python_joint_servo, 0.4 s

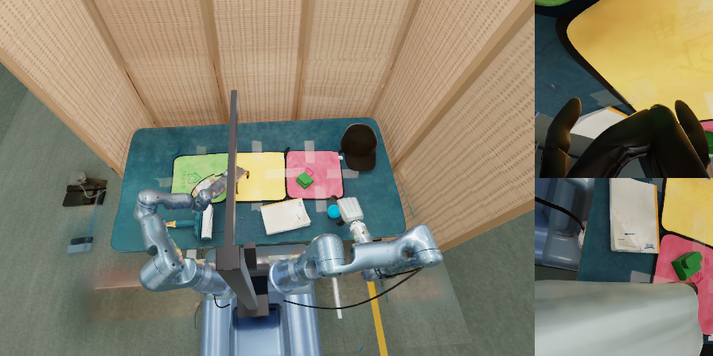R joints 2 -57 -5 -111 -93 81 -19, 263 -348 174, 22 41 -89, 94 15 30, 96, tips -18 78 133, -24 158 136, -35 86 99, -47 84 79, -64 80 72. L joints -60 -91 -26 -82 10 31 71, 459 51 72, -31 -41 -86, 85 -52 -6, 88, tips 35 80 127, 49 154 130, 46 83 83, 57 81 65, 70 83 52. Camera -168 -48 1265, 48 -2 -87, -5 -100 0
right.servo_j([0.038, -0.994, -0.080, -1.941, -1.628, 1.412, -0.336])
right.gripper.move(0.096)
right.move_thumb(-0.018, 0.078, 0.133)
right.move_index(-0.024, 0.158, 0.136)
right.move_middle(-0.035, 0.086, 0.099)
right.move_ring(-0.047, 0.084, 0.079)
right.move_little(-0.064, 0.080, 0.072)
left.servo_j([-1.052, -1.582, -0.462, -1.433, 0.174, 0.536, 1.237])
left.gripper.move(0.088)
left.move_thumb(0.035, 0.080, 0.127)
left.move_index(0.049, 0.154, 0.130)
left.move_middle(0.046, 0.083, 0.083)
left.move_ring(0.057, 0.081, 0.065)
left.move_little(0.070, 0.083, 0.052)

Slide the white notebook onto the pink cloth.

right.servo_j([0.088, -0.989, -0.119, -2.088, -1.550, 1.272, -0.555])
left.servo_j([-1.055, -1.531, -0.347, -1.711, 0.332, 0.603, 1.274])
left.gripper.move(0.095)
left.move_thumb(0.035, 0.080, 0.126)
left.move_index(0.049, 0.153, 0.130)
